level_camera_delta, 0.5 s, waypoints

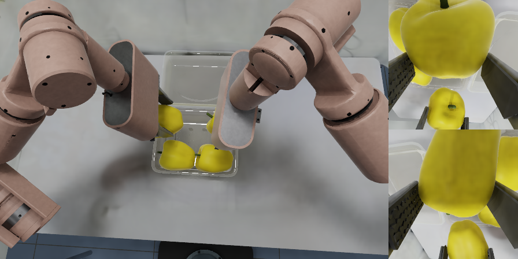R 23 568 185, -13 98 15, -18 12 -98, 63. L -96 570 189, 26 97 -2, -4 3 100, 68. Camera 711, -6 96 27, 100 6 0

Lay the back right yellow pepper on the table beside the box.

R534482497500500497495 L466481494497500500497
